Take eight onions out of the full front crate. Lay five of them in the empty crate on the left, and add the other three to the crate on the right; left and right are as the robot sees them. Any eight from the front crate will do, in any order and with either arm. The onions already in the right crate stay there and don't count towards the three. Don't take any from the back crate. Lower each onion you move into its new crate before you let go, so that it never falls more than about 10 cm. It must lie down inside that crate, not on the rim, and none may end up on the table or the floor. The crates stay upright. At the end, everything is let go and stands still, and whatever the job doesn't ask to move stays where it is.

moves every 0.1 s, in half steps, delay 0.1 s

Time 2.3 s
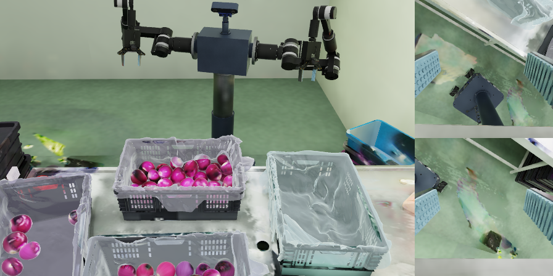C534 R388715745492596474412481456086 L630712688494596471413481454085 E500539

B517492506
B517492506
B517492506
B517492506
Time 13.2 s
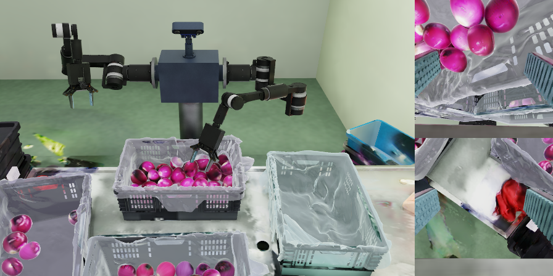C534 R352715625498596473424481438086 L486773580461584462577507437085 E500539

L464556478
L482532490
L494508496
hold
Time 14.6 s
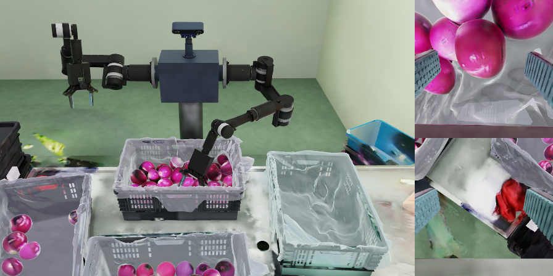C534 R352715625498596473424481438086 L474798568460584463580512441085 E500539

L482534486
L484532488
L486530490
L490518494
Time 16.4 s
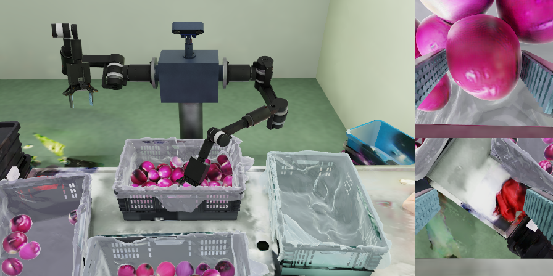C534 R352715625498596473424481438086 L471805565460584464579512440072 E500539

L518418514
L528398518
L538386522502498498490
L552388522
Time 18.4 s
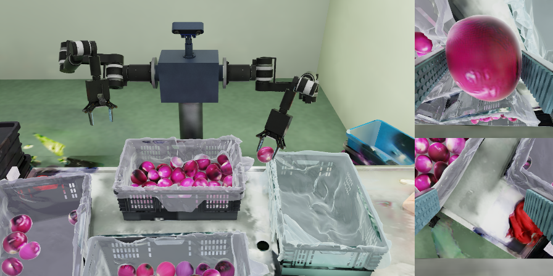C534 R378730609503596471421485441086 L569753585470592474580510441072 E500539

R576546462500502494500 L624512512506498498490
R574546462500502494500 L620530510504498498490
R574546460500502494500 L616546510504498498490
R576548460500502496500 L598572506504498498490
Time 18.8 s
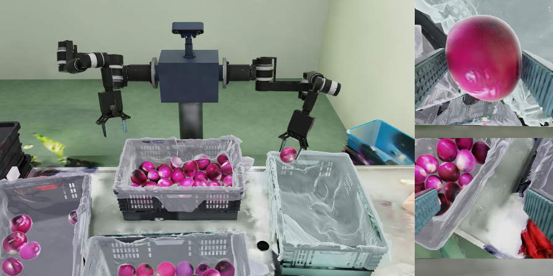C534 R395740601507595471419488443086 L596757587472593477580510441072 E500539

R576548460500502496500 L580594502504498496490
R576548462500502494500 L554610498504498496490
R574548462498502494500 L532622496504498498490
R572552460498502496500 L510626494504498498490
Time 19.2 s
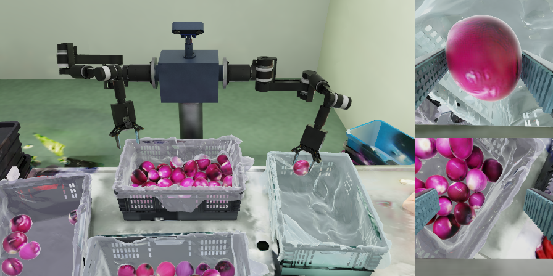C534 R411750591510595470417491445086 L611779587475594479581509443072 E500539

R570554460500502496500 L496624492
R570558462500502494500 L488606492
R568560462 L488592496
R560564462500500496500 L490568498
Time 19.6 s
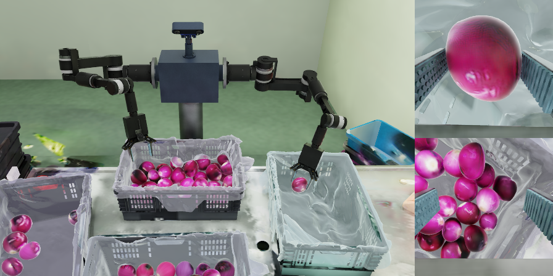C534 R426762582513594469415494447086 L611803586476595481582509444072 E500539

R558570464500502496500 L492548498
R542568472 L494540496
R526562476 L494540496
R512536488 L496522500
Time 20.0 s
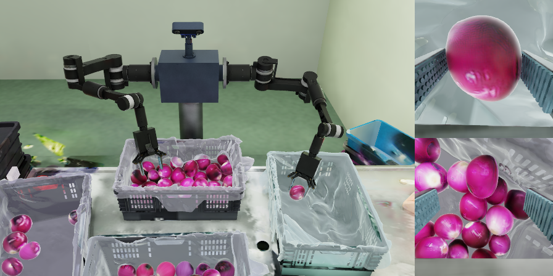C534 R436776575514594469415496448086 L610814585476595480582509444072 E500539

R502508498 L498506502
hold
hold
hold
R508524492500500502500 L500498498502500500514
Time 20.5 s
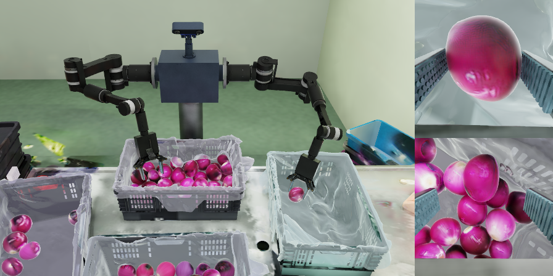C534 R437779573514594469415496448086 L610816585476595481582510443072 E500539

R518548484498500504500 L500498498504500500513
R520566480498498506500 L500498498502500500511
R518574478500498508500 L500500500500502500505
R514560484 L506482504
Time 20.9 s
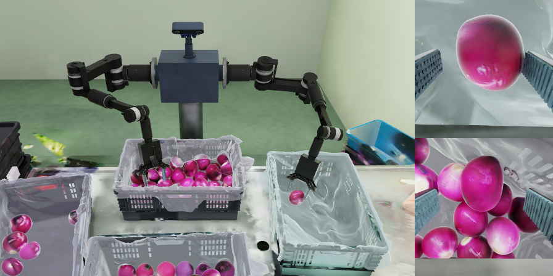C534 R440789570511594468415492448086 L610816584475595482582510443082 E500539

R510544490 L510464506
R506536490 L512448508
R504538488 L514438510
R504536488 L518416510
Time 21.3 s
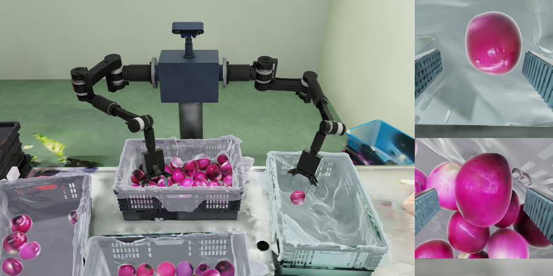C534 R442799567510594468415491448086 L611807585475595481581510443082 E500539

R504534490 L518398508
R504520496 L516390510
R502508500 L516386510
R500502500500500500474 L516390508
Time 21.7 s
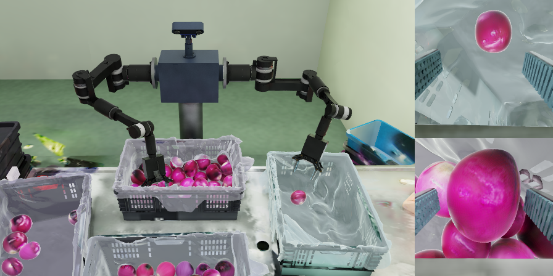C534 R442804565510594468415491448086 L614786588475595482581511443082 E500539

R498500500500500500474 L514394508
R500500500500500500481 L512418506
R500500500500500500490 L508436504
R500500500500500498490 L504466502
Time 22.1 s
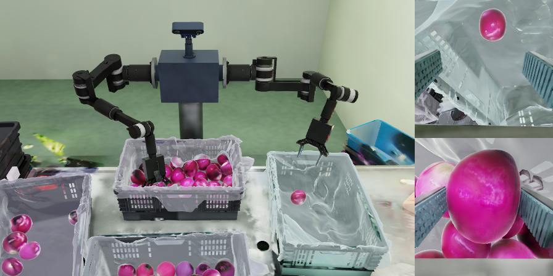C534 R442804565510594468415491448071 L617766590475595481581511443082 E500539

R500500500500500500490 L502490500
hold
hold
hold
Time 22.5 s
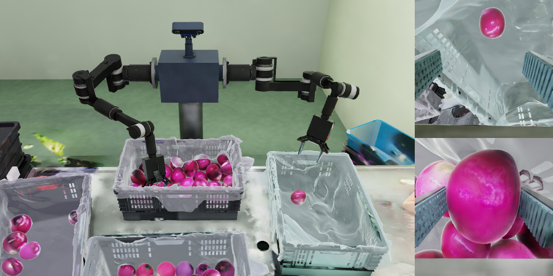C534 R442804565510594468415491447071 L617763590475595481581510443082 E500539

hold
hold
hold
hold
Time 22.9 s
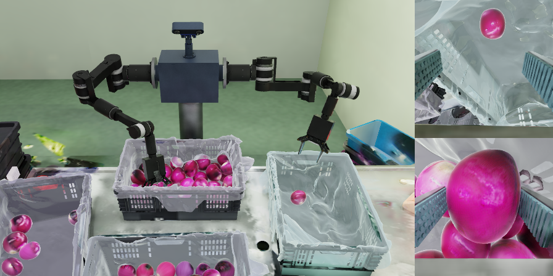C534 R442804565510594468415491447071 L617763590475595481581511443082 E500539

R498480504
R498462506
R498436510
R494416512
R484394512498504500490
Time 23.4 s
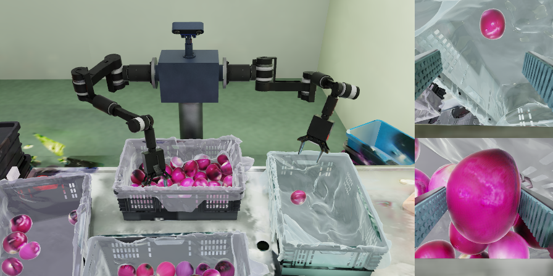C534 R442795567510594468415491447071 L617763590475595482581511443082 E500539

R474380512498506500490
R456380506498508500490
R440388500498510500490
R420404492498510500490
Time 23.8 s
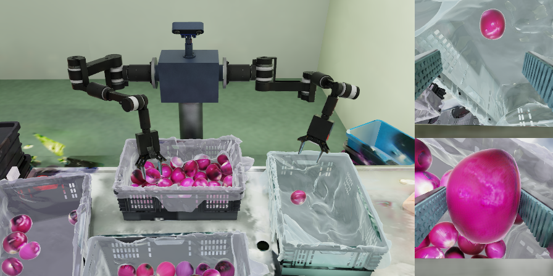C534 R435771569509594467413491452071 L617763590475595482581511443082 E500539

R404418488498512500490
R390440482498514500490
R382458475498512500490
R376478471498514500490
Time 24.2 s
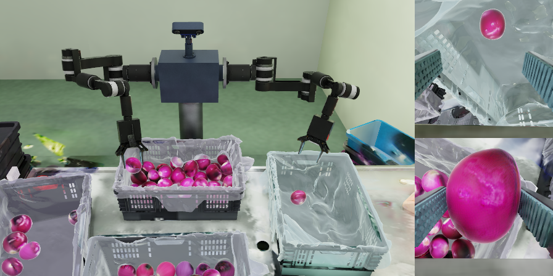C534 R414755566506594465409490460071 L617763590475595482581511443082 E500539

R376490469498514500490
R376496469498514500490 L472500502502500496500
R376500469498516500490 L442500502502502492500
R374500467498516500490 L418502504502508488500
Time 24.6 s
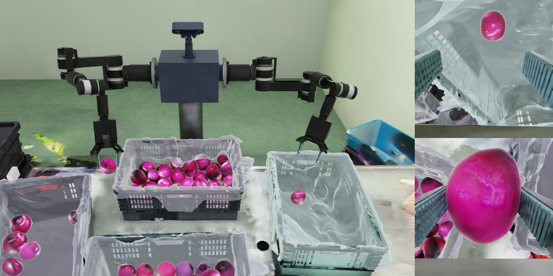C534 R388753560502593464406489469071 L614764590477596483582510444082 E500539

R376500467498514500490 L406502504504510486500
R374500467498514498490 L402500504504510484500
R376502469498514498490 L404500504504510484500
R378512469496514500490 L404502504506512482500
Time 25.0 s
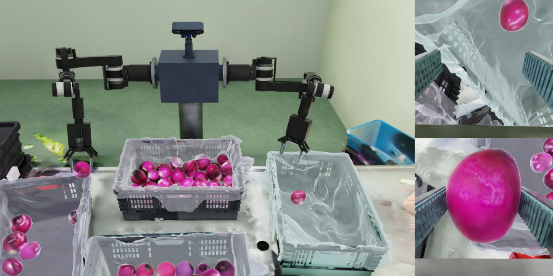C534 R361753553498593462403489479071 L593764591486598487579503439082 E500539

R380520465496514500490 L400502504506514482500
R388540463498514500490 L398500503506514482500
R392554464498514500490 L400500504508514480500
R408576466498512500490 L402500504508514480500
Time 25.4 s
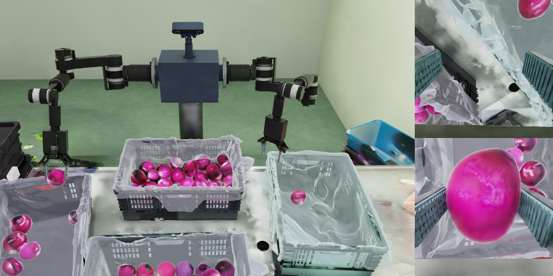C534 R335759545494592460401489489071 L572764592499600493574496433082 E500539

R422590464498512500490 L402500504508514480500
R440606466498510500490 L400502506508512482500
R458616468498510498490 L398502506510512482500
R474622474498508498490 L400504504510512482500
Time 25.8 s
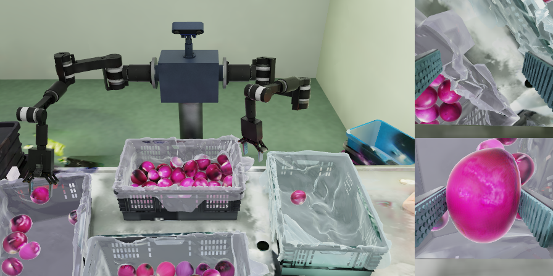C534 R319779538491591459401489499071 L551764592512599498567490426082 E500539

R488624476500506500490 L398508504508512482500
R492608478 L400512508508512484500
R498592482 L398516508510510486500
R500566488 L406528508508510486500
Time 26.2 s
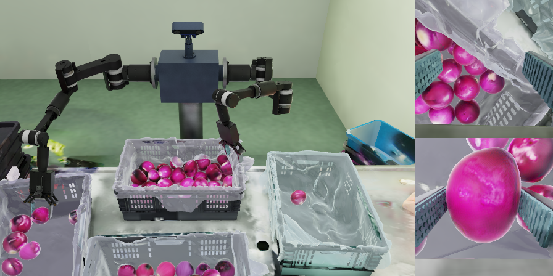C534 R315803533489591459401489503071 L530766593525597504560488421082 E500539

R500550492 L412540510508508488500
R500542492 L446554510506506492500
R500540492 L480564510
R500524496 L496536504
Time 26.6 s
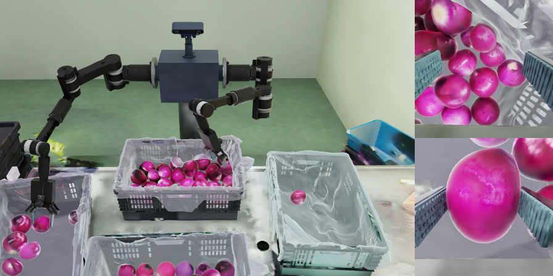C534 R314813531489591459401489503071 L516775595533594507554487417082 E500539

R500506500 L500508502
hold
hold
hold
R502500498500500502515 L512524504498502502500
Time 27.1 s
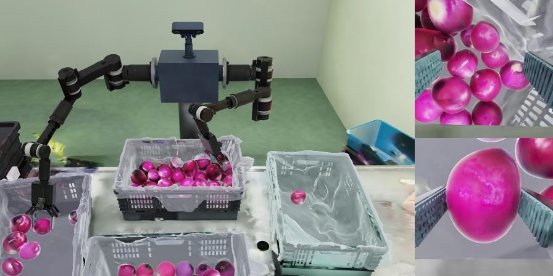C534 R314816531489591459401489503071 L516779595533594507554487417082 E500539

R502500498500500502515 L524550508494504504500
R502500500500498500513 L532564506494504506500
R500500500500500500506 L532572506494504506500
R500484508 L524558502
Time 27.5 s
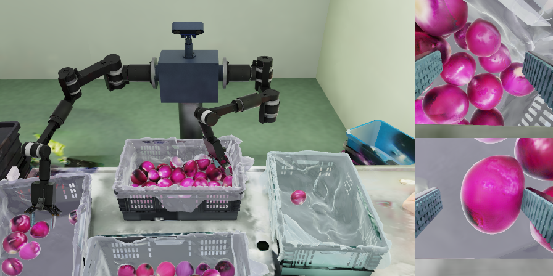C534 R314816530489591459401489502083 L520789596530595502552486416082 E500539

R504466516 L516542500
R504448520 L514538500
R502438522 L512538502
R502416524 L510536502
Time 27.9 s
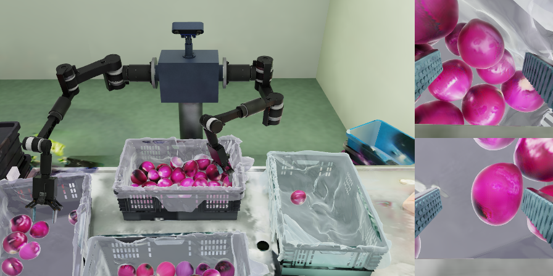C534 R317807533489590459401489502083 L524799596529596501553485416082 E500539

R502398526 L510534502
R502388524 L508520500500500500487
R504384522 L504506500500500500487
R504390520 L500500500500500500467
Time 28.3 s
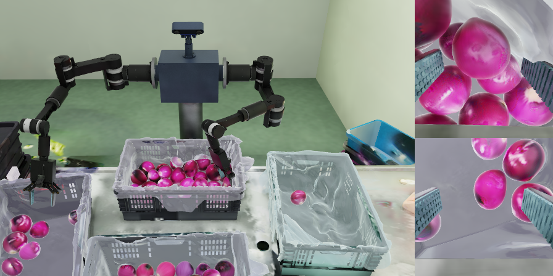C534 R318786538489591459401489502083 L526805597529596501553485416074 E500539

R504396520 L500500500500500500479
R502416516 L500500498500500500487
R502436512 L500500500500500500487
R500466506 L500500500500500500487
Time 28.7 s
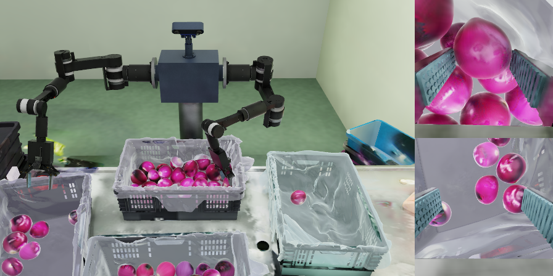C534 R319766542489590459401489502083 L526805597529596501552485416060 E500539

R500492500
hold
hold
R524500514 L498480500
R548500526504504498500 L494460500
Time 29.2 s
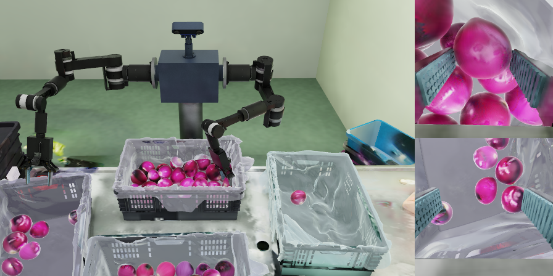C534 R320763543489590458401489502083 L526804597529596501552485416060 E500539

R568500534506506498500 L490432500
R580500540506506500500 L486412500
R584500544506506500500 L482392498
R582500542506508498500 L482378498
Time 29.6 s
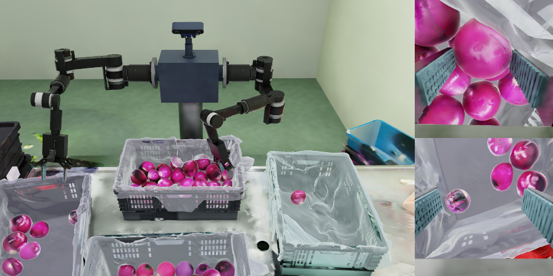C534 R335764551488592463401490507083 L524789596529596501553485416060 E500539

R584500542508508498500 L496372492
R582500542508510498500 L510374488500504502490
R584500542508510500500 L548400472
R584500542508510500500 L586426458498502504490
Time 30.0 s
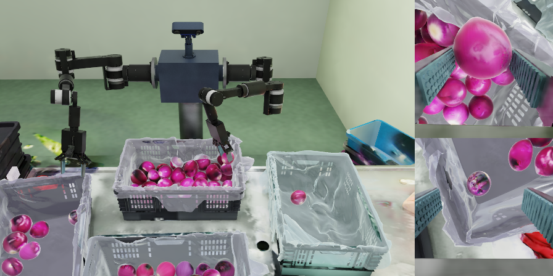C534 R352764561487594470402492516083 L524762594528596500550486415060 E500539

R584500542510510498500 L608460454496502504490
R584500542510510498500 L620486452498502504490
R584500542508510500500 L620498452498502506490
R586500542508512500500 L622498452498502506490
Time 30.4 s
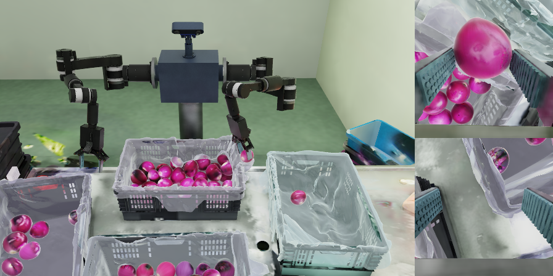C534 R370764570486596477403491524083 L547755584525597498548486413060 E500539

R586500542510512500500 L622498452498504504490
R586500542510510500500 L622500452498502504490
R586500542510512502500 L620500452498502506490
R584500542510512502500 L620500452498502506490
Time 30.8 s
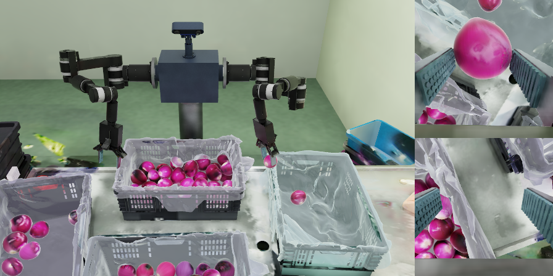C534 R388765579484598486406489534083 L573754574522598496545486412060 E500539

R588500544508510500500 L620514454498502504490
R586500544508510500500 L616528456498502504490
R584502542508510502500 L596562464498500504490
R586502542508512502500 L578590470498500504490
